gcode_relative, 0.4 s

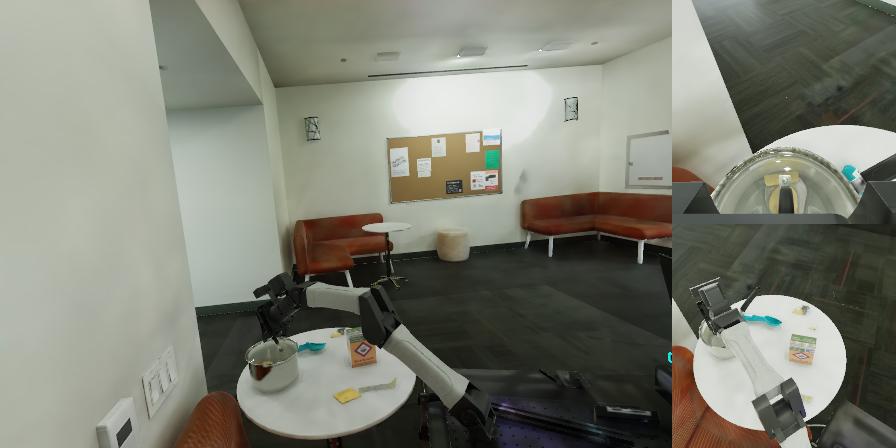R 605 -255 147, 75 -33 -57, -40 -92 0, 40. Camera 138 696 646, 21 -97 -14, -98 -20 -9

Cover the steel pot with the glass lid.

G91 G1 X-6.5 Y2.8 Z56.3 A-2.1 B-5.0 C0.5 S40.1
